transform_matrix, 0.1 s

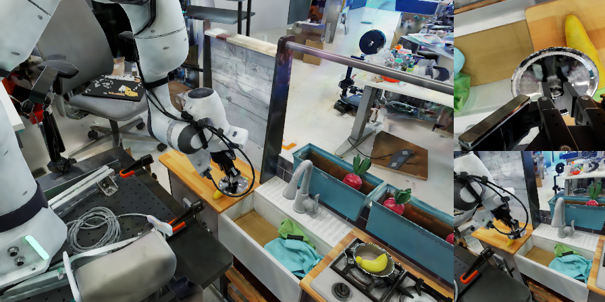R 549 -21 81, 25 -9 -96, 20 98 -4, 17. Camera 67 -587 743, 51 63 -59, 78 -63 0
matrix: -0.947 0.203 0.250 0.549 0.187 0.978 -0.087 -0.021 -0.262 -0.036 -0.964 0.081; gripper: 0.017

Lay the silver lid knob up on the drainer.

matrix: -0.940 0.095 0.329 0.587 0.089 0.996 -0.031 -0.078 -0.331 0.000 -0.944 0.067; gripper: 0.000
